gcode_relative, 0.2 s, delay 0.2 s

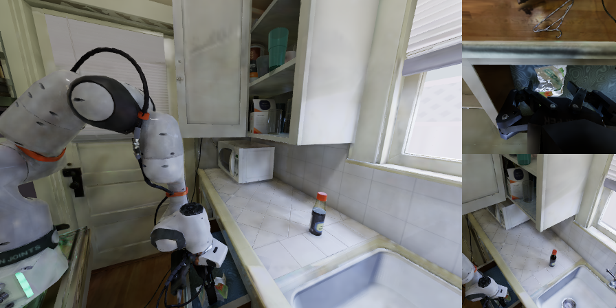R 432 -241 -174, 15 -5 -99, 31 95 0, 88. Camera 216 -617 415, 62 76 -19, 78 -63 1

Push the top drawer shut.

G91 G1 X-1.3 Y0.6 Z16.0
